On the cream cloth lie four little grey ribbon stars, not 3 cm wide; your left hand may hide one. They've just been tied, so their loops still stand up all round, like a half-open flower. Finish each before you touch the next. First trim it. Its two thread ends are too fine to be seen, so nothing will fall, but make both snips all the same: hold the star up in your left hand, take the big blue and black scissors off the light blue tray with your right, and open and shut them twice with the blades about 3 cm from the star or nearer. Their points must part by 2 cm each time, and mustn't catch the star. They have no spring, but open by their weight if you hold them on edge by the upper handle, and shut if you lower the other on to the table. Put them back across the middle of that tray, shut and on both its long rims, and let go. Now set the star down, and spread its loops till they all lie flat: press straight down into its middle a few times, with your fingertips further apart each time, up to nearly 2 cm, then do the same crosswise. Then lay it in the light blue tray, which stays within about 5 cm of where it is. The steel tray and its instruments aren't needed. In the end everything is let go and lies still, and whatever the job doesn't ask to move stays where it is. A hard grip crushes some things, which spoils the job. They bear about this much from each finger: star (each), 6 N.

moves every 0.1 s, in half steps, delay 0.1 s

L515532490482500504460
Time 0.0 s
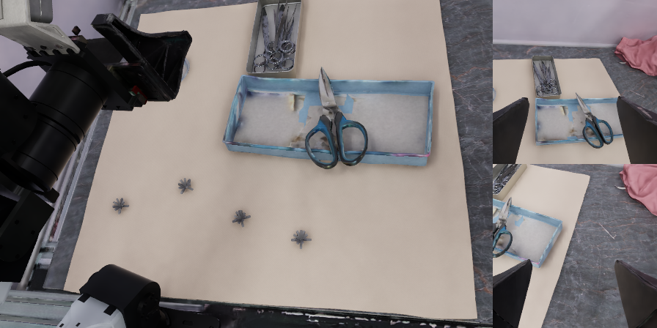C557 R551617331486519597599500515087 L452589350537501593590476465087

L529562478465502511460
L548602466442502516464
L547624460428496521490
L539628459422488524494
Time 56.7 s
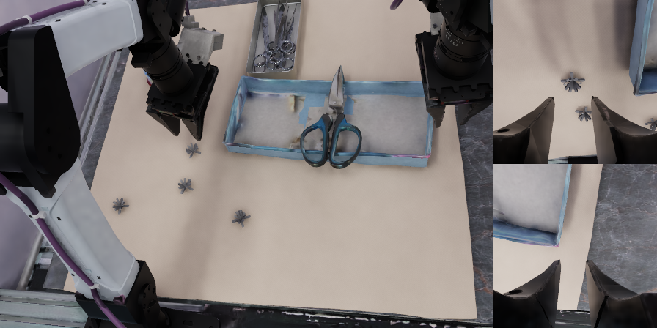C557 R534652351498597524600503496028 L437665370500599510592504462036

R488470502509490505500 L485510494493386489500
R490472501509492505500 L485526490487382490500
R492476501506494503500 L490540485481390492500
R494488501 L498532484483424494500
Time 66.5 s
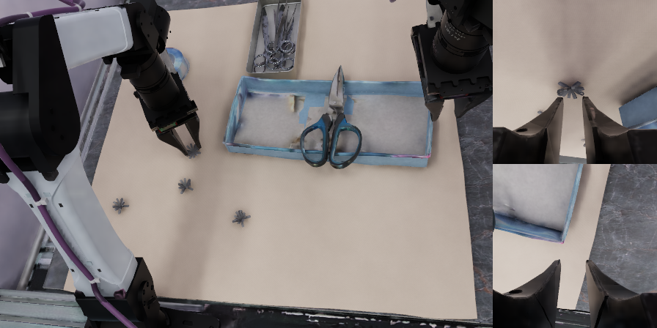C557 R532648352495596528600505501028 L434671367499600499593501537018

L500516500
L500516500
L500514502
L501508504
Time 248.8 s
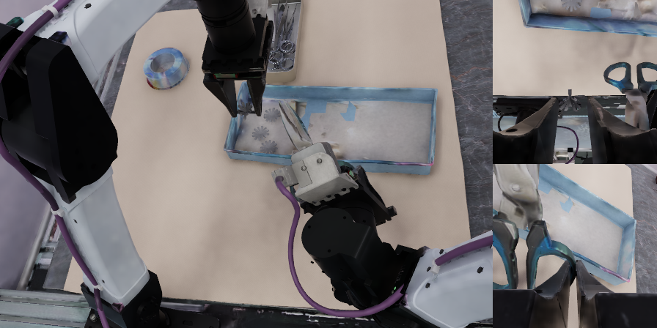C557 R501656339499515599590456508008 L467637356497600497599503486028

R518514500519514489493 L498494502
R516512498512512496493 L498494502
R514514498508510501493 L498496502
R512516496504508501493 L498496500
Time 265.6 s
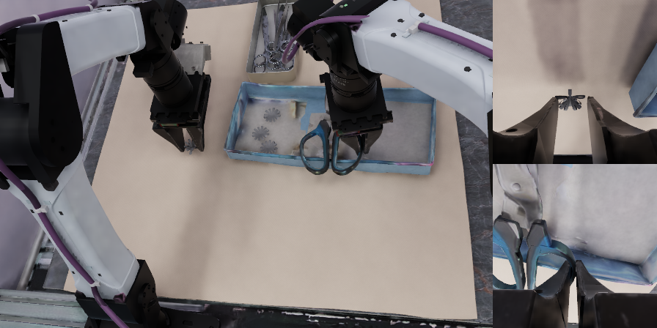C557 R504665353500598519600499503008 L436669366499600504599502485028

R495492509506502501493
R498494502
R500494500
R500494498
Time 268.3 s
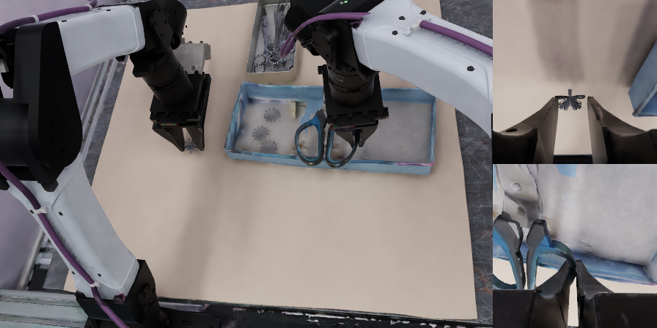C557 R503663355500597522600501498008 L436669366499600504599501485028

R511532493493504493493
R511532493493504493493
R509530495493502495493
R507530495493502495521
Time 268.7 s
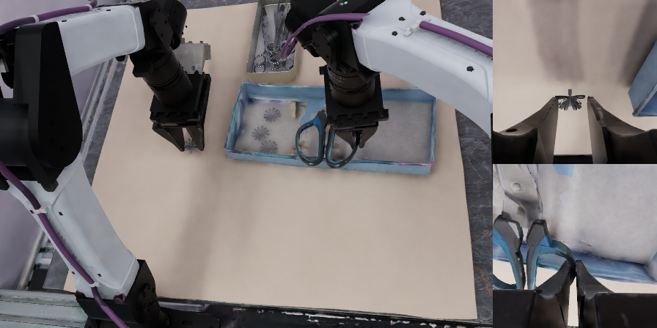C557 R503664354501598522600500495008 L436669366499600504599501485028

R507530495493502495521
R507528495493502495519
R507528495493502495500
R507528495493502495500
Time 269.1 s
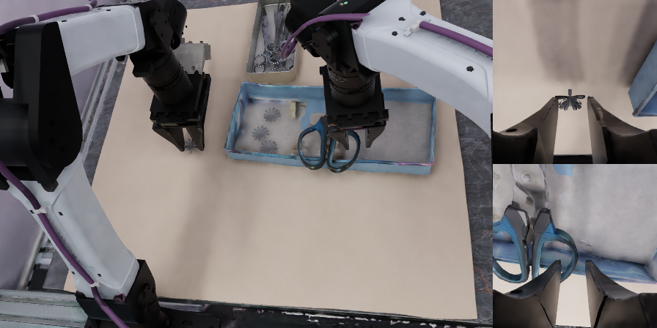C557 R503664354501598522600500495027 L436669366499600504599501485028

R507528495493502495500
R508524497495500495500
R506514497 L498510496496500501500
L497520494492500501500
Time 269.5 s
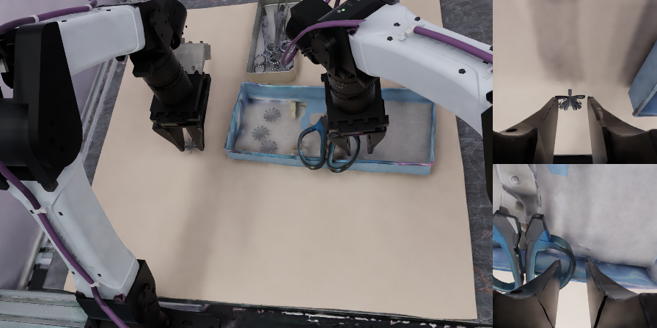C557 R504667354503598519600498495028 L436669366499600504599501485028

R501478504504500503500 L497528490490500501500
R499464506507500505500 L498536488486498502500
R497442508511500509500 L498540486486498502500
R495420511515500510500 L496540484484500502500
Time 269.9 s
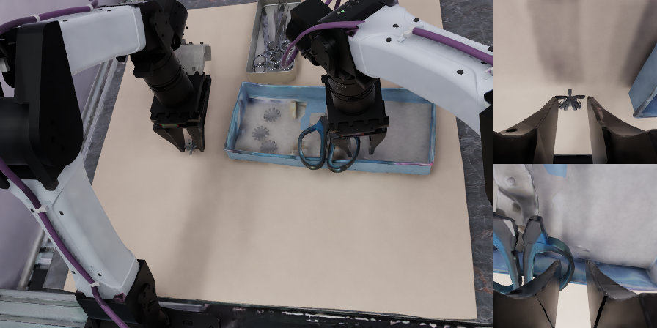C557 R504668354503598519600498494028 L436670366499600503599501485028

R494396513520500514500 L496530488488500502500
R492376515524500517500 L497524490490500501500
R507372509522500515500 L499522492492498501500
R520376501518500512500 L499522492492500501500
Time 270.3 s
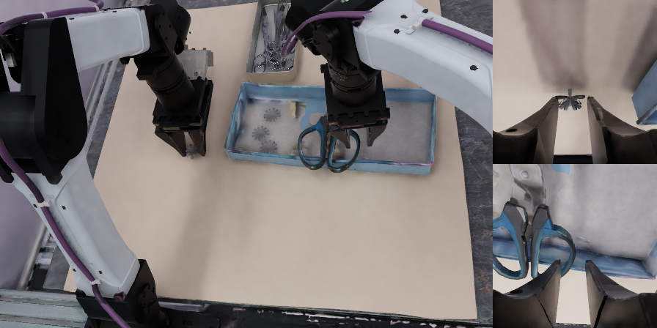C557 R504661354500597523600501494028 L436672365499600501599501485028

R559396490511500509500 L499520494494500501509
R590416480507498505500 L497518494494500501509
R620442476505498505500 L497516494494500501507
R625452482509496507500 L499510496
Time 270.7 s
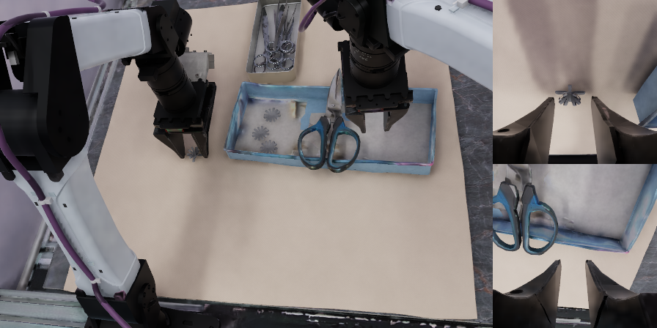C557 R513650351500597525600502492028 L436673365498600499599501485036

R599470489511492511500 L501476508510498499500
R574484496514488512500 L503446520522498497500
R531486506516486514500 L503428526530500496500
R499484510514486512500 L504412530536500495500
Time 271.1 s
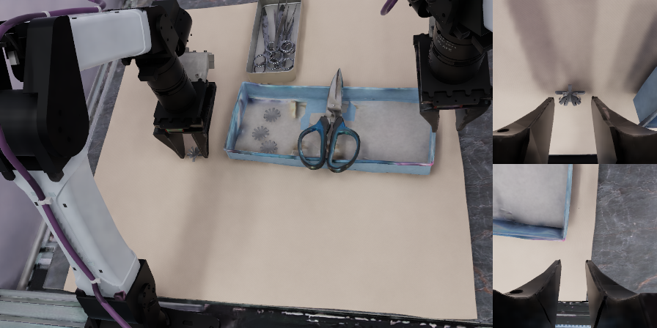C557 R532649347503597524599500488028 L436673365498600499599501485036

R480474517516488512500 L501432520526476495500
R478470517516490512500 L495460509513452492500
R480470515514492512500 L490500497497414490500
R481472511511492511500 L485522490488384487500
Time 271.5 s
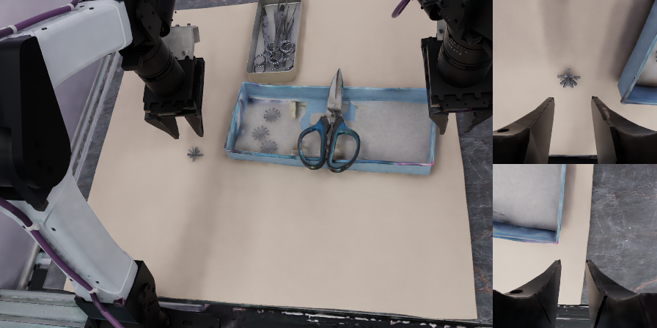C557 R534650348501597525600501491028 L437662369501599514600500496036

R483474508509492511500 L486536484483382490500
R489480506507494507500 L491552477477390491500
R492490501502496504500 L497548474477424495500
L498538472482452498500
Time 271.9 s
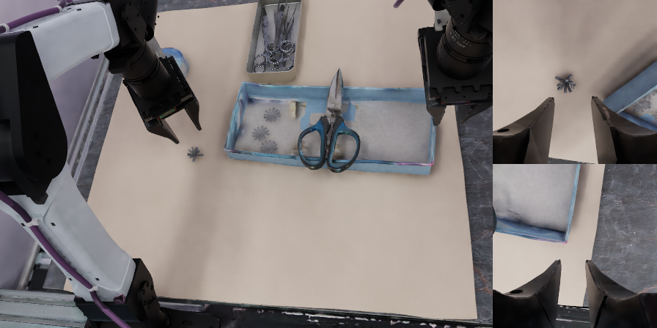C557 R532647349496595530600506494028 L434665369500600510589496546036

R500506498 L499522478488476500500
R500506498 L497516478492486501500
R500506498 L497516478492492501500
R502506498 L495516476492496501500
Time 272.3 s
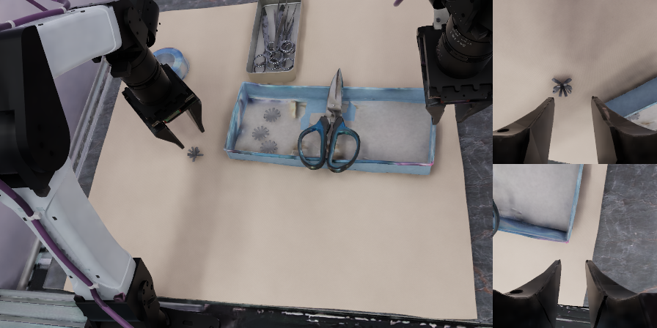C557 R532646349495595530600507495028 L435667369499600506581497558036

R502506500 L495512480494498501500
R502506500 L496508488
R502504500 L498502496
R502504500
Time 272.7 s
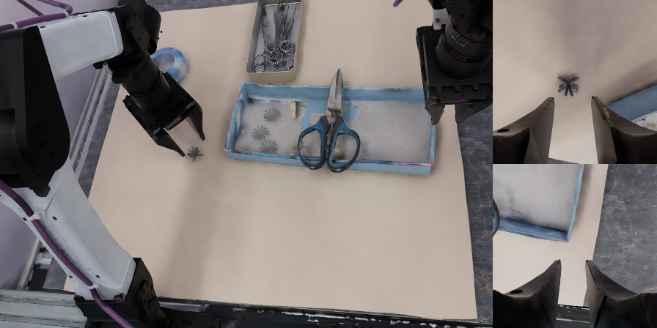C557 R532646349495595530600507495028 L434668366499600503580499559036

R502504500
R502504500
R502504500
R502504500
R502504500
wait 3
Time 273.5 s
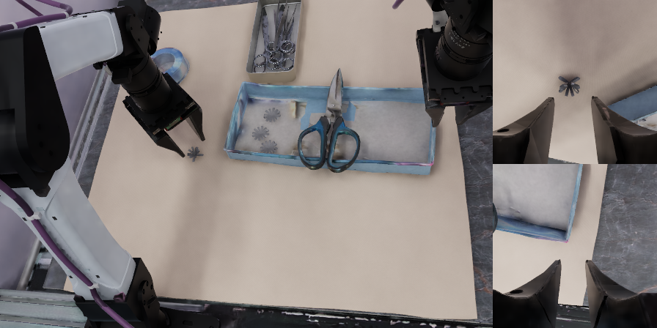C557 R532647349495596529600506495028 L434669366499600503580499559036

hold
R500498502
R501496504
R501498504
R500498502
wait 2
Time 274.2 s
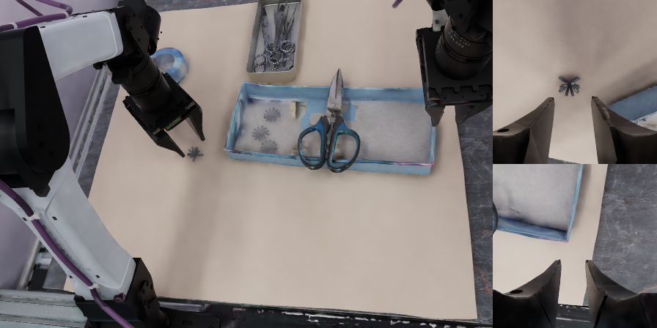C557 R532647349495596529600506495028 L434669366499600503580499559036

hold
L499500506500500500470
L499500510500500500470
L499506508496500501479
L501514504494500501500
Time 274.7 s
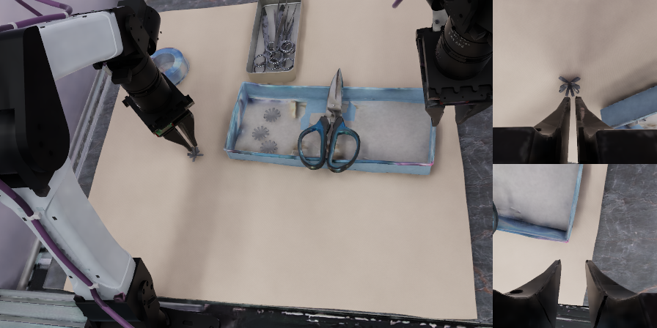C557 R532647349495596529600506495028 L434669366499600503580499560003

L500520502492500501500
L501522504492500501500
L501520504492500501500
L501518504494500501500
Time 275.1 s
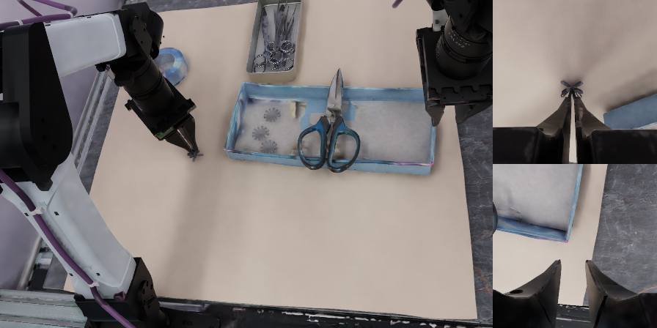C557 R532647349495596529600506495028 L434671365499600500580501560002

L501514506
L501512508496500501500
L501512506
L501512506
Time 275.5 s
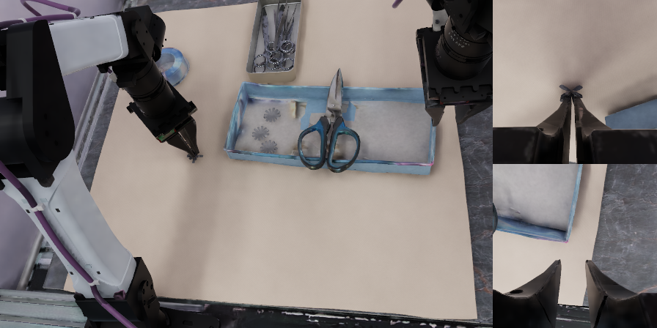C557 R532647349496596529600506495028 L434672365499600498580502560002

L501510508
L501508508
L501508508
L501508508
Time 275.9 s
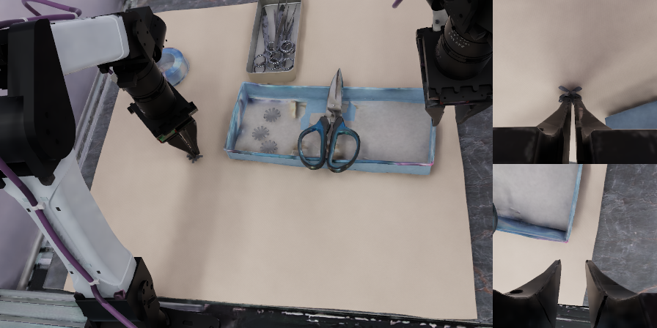C557 R532647349496596529600506495028 L434673364499600497580502560002

L501508508
L501506506
L501506506
L501506506
